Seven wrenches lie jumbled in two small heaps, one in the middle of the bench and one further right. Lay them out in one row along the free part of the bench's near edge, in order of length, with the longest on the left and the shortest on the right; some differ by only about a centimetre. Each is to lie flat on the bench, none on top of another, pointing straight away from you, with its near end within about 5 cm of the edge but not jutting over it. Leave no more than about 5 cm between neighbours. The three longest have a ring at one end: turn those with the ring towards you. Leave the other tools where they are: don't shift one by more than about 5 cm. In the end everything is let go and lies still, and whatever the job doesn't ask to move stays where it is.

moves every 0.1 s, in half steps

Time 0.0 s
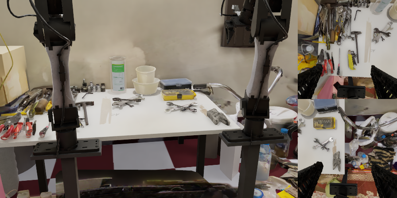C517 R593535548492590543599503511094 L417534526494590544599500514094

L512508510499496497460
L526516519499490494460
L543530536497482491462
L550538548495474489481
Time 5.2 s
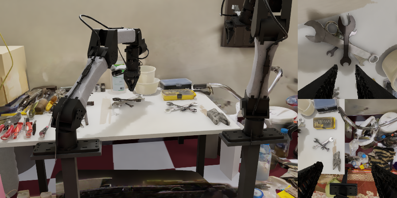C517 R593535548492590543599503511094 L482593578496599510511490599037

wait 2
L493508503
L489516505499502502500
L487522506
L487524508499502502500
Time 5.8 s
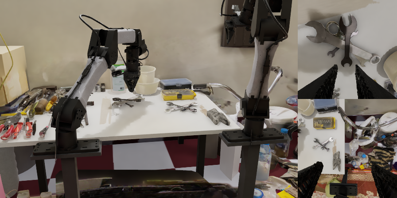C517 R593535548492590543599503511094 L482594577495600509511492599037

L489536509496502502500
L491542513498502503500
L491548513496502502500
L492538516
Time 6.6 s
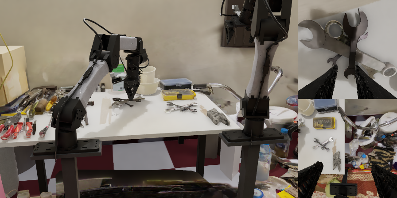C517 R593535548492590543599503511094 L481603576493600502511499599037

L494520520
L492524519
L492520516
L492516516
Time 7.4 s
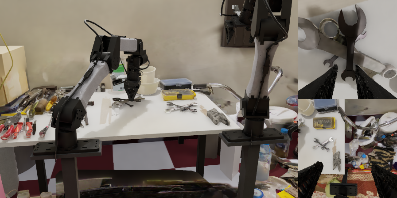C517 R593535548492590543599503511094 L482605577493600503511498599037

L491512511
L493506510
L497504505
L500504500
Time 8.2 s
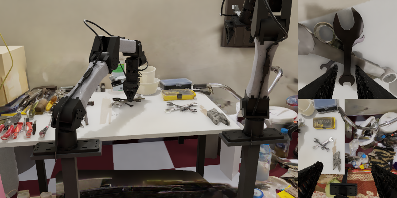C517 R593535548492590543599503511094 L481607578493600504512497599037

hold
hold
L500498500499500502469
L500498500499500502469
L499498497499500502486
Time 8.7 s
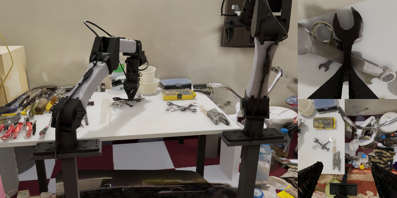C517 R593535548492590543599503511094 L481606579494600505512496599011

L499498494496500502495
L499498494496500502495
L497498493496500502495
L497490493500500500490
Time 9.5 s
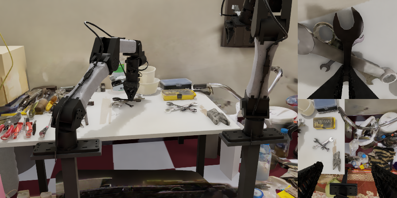C517 R593535548492590543599503511094 L481606579493600503512498599011

L500430500511500498490
L501432503512500496490
L499432504512500496490
L501432506512500496490
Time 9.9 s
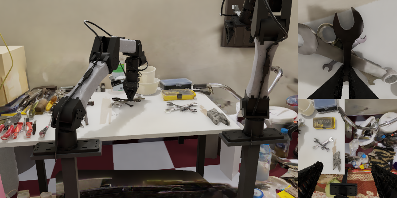C517 R593535548492590543599503511094 L480606578493600502512499599011

L502434508512500496490
L502434508512500496490
L503434509513500494490
L504436512515500496490
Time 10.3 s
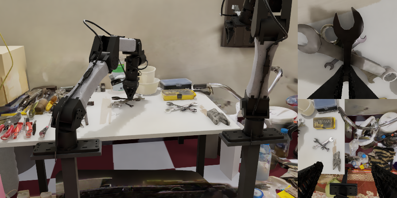C517 R593535548492590543599503511094 L480603577493600503512498599011

L504444512513500494490
L502468508508500498490
hold
L500514500
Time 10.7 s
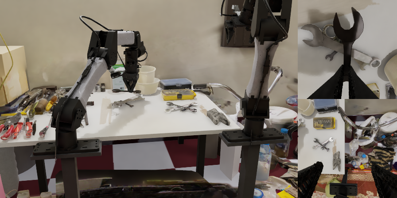C517 R593535548492590543599503511094 L481596579495599509512492599011

L497516501
L497516501
L497516501
L500516500
L500514500
L500514500
L500514500
L500514500
L500514500
L500514500
L500510500
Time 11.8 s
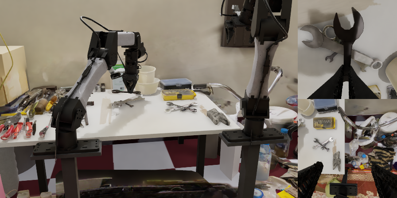C517 R593535548492590543599503511094 L480597579494600508512493599011

L500506500
hold
hold
hold
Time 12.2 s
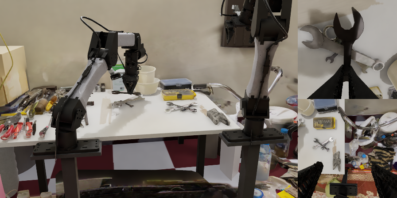C517 R593535548492590543599503511094 L480598578494600507512493599011

L502496504
L501496503
L501496503
L504494498501504498490
L507490493501506498490
L513486480503514499490
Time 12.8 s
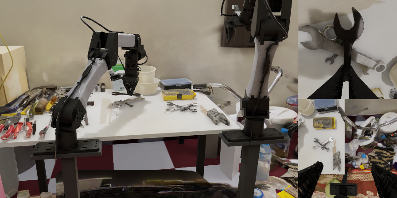C517 R593535548492590543599503511094 L480599578494600507512494599011

L520474470504520498490
L536456457508532496490
L549434455514540493490
L557430449517548489490
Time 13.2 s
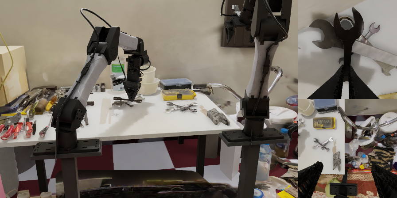C517 R593535548492590543599503511094 L483603568492600502526500596011

L559438443517552489490
L545450465514540490490
L544458462511542491490
L548462457511544491490
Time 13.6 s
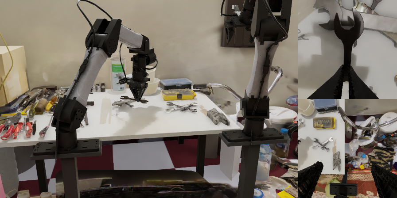C517 R593535548492590543599503511094 L489601558494600505547498588011

L536462459508536491490
L547454454509540489490
L554452452510544488490
L542456458509536489490
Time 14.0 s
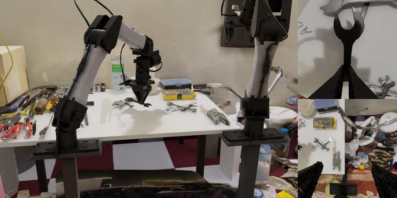C517 R593535548492590543599503511094 L494601549495600506563499578011

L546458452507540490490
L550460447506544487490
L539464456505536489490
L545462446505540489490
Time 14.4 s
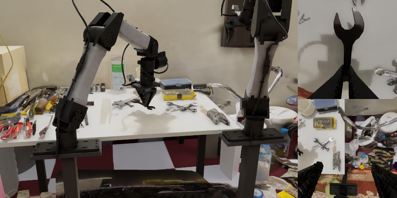C517 R593535548492590543599503511094 L499600541496600507576499565006

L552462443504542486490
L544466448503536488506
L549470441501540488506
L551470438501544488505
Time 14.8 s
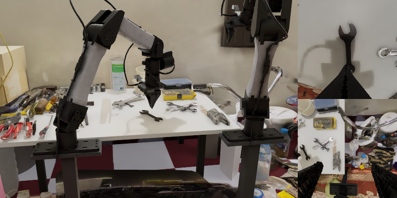C517 R593535548492590543599503511094 L505599533497600508587498549001

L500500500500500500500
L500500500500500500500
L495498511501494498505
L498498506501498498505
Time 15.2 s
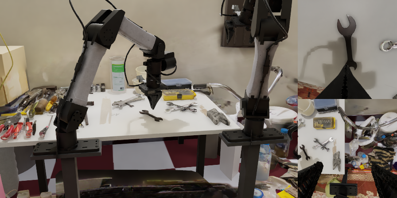C517 R593535548492590543599503511094 L505599531497600508589499546001

L502498504
L502498504
L501498503
L500498507501494498524
L499498512501490498524
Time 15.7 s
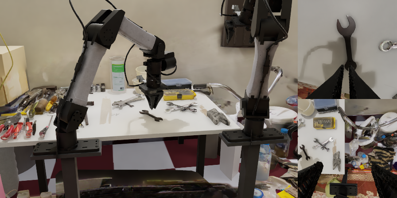C517 R593535548492590543599503511094 L506599531497600508589499546013

L498500521501484498512
L497502529502478497500
L497516534498476499500
L498522532497478501500
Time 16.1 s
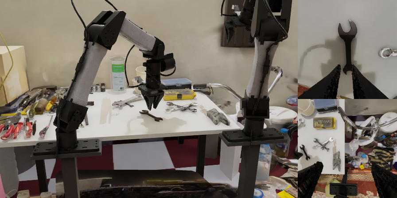C517 R593535548492590543599503511094 L505600533497600508585499552025

L501520524497482501500
L500520514497488501500
L502516511497492501500
L504516512497494501500
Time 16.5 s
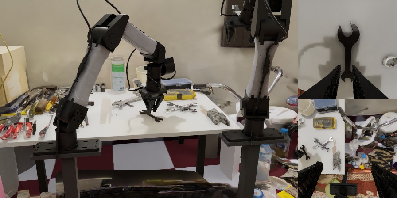C517 R593535548492590543599503511094 L505605535494600505583502556025

L504516512
L502512511
L502510511497496501500
L502512508
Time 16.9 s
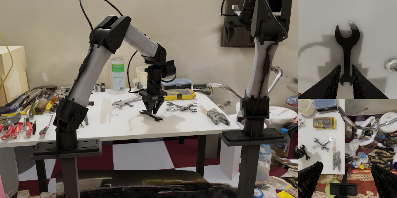C517 R593535548492590543599503511094 L505608535493600504582503557025

L500514507496496502500
L498508506
L500502507
L500500507
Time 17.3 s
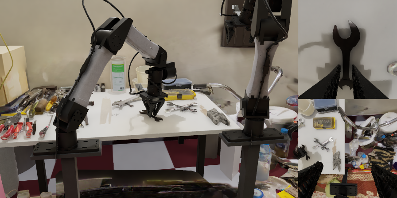C517 R593535548492590543599503511094 L505609535492600503582505557025

L498500506
L498500506
L498500503
hold
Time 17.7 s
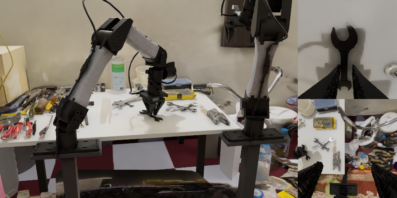C517 R593535548492590543599503511094 L505609537493600503582504558025

L498500496
L498498496
L496500495
L497500493
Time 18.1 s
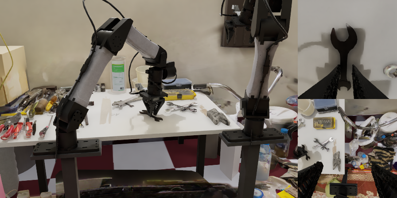C517 R593535548492590543599503511094 L505609537493600503581504558025

L497500493
L499500494
L498500496
hold
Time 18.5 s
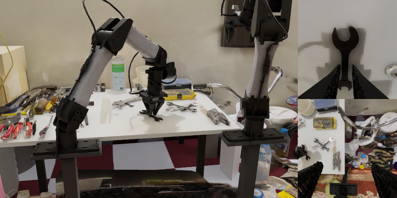C517 R593535548492590543599503511094 L505609537492600503581505558025

hold
L499500497500500500480
L498500499500500500480
L501500498500500500492
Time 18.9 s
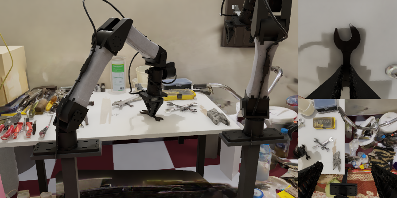C517 R593535548492590543599503511094 L505609536492600503581505558014

L501500498500500500492
L501500498500500500493
hold
L501486498502500497490
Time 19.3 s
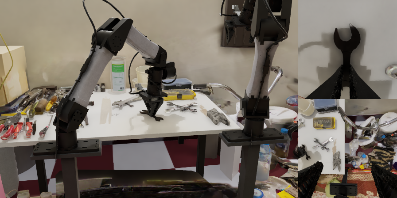C517 R593535548492590543599503511094 L505609536492600503581505558014

L501474498506500494490
L500452500508500491490
L501430498513500487490
L505418503516500487490
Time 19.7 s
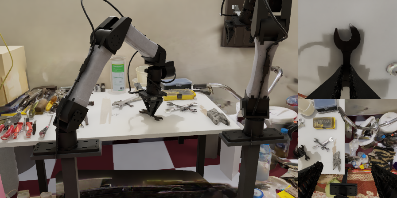C517 R593535548492590543599503511094 L504607536493600504581504558014

L507414507517500485490
L507434507513500487490
L503454502510502492490
L502468501506502494490
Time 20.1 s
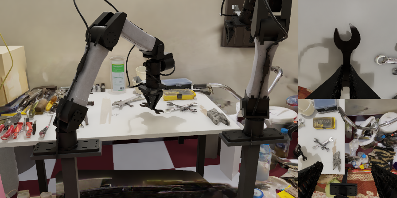C517 R593535548492590543599503511094 L505601537497600508581498558014

L500470500506500494490
L502470501506500494490
L503470499506502494490
L503472502506502494490
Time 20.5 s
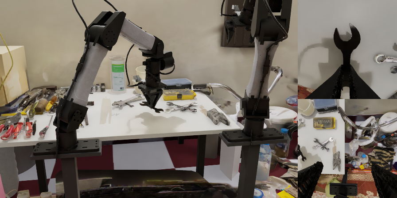C517 R593535548492590543599503511094 L505599536498600509581497558014

L502480501505500496490
L503492499
hold
L501504498
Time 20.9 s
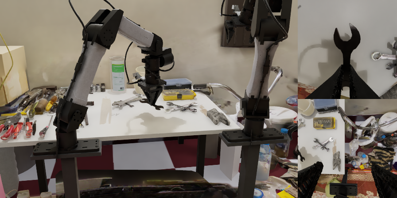C517 R593535548492590543599503511094 L505597537499599510581494558013

L500504500
L502504501
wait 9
L506498494501506498490
L510492488504512498490
L518490476504522498490
L526486464505532496490
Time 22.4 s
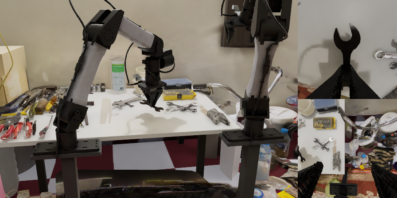C517 R593535548492590543599503511094 L505598535498600509582496557013

L536480457506544494490
L542476451507550493490
L545478450506554492490
L547484447503556492490
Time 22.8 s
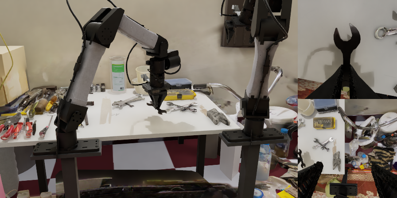C517 R593535548492590543599503511094 L510597526500600510593496536013

L546502449502554494490
L541516453499550494490
L530516465499538494490
L524522482498526496490
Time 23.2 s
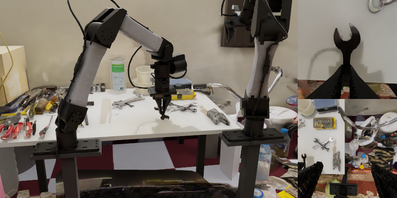C517 R593535548492590543599503511094 L515599519501600508599497516013

L516528494497516498490
L512536496496512499490
L511544495494510501490
L509546494493508503490
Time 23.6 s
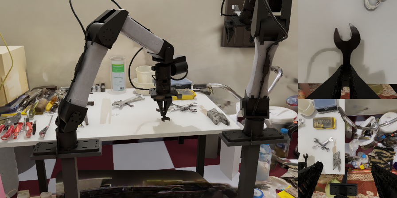C517 R593535548492590543599503511094 L516602519502600508599497513013

L507540493493508503490
L506536492493506503490
L507534493493506503490
L507536493493506503490
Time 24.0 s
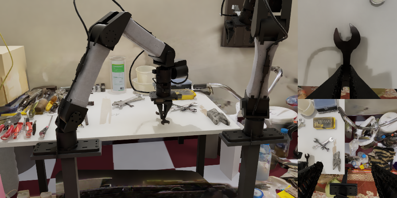C517 R593535548492590543599503511094 L515605519499600507599500513013

L509536494493506503490
L511528495496506499490
L512520496497506498490
L514514497497506498490
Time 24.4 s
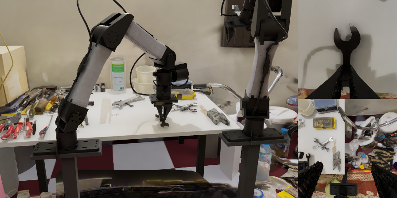C517 R593535548492590543599503511094 L515607518498600506599502513013

L512514496497506498490
L512514496497506498490
L512514496497506498490
L511512495497506498490
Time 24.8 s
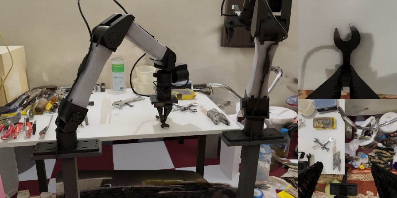C517 R593535548492590543599503511094 L515608518498600505599502512013

L509506497
L507500500
L504500501
hold
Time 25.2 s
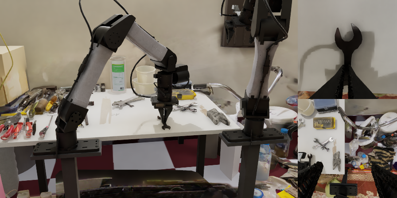C517 R593535548492590543599503511094 L516609518499600504599501510009

hold
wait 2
L501498503500500500519
L501498503500500500519
L501500503500500500514
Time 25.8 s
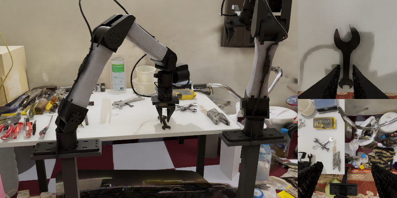C517 R593535548492590543599503511094 L517609518500600504600500510026

L497502498
L494486498501500498500
L496470499504500493500
L491440506508502491515
L490408512512502486515
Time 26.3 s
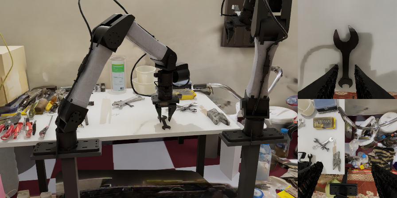C517 R593535548492590543599503511094 L518607518501600505600498509038

L474410536512510489507
L457428558511516495500
L442454577509518501500
L450468558507516504500
